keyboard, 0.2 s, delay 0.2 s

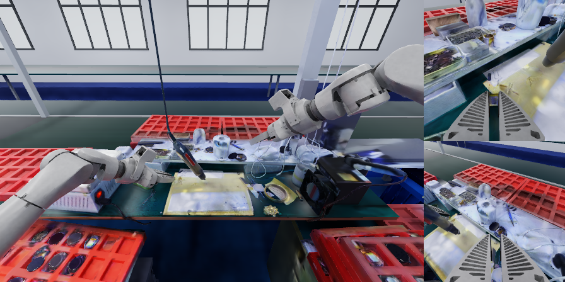R 161 323 547, -40 71 58, 82 0 57, 19. L -181 519 564, 48 67 57, 75 3 -66, 19. Base. Camera 539, 0 51 86, 100 0 0

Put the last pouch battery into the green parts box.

L> a3 r5 x5
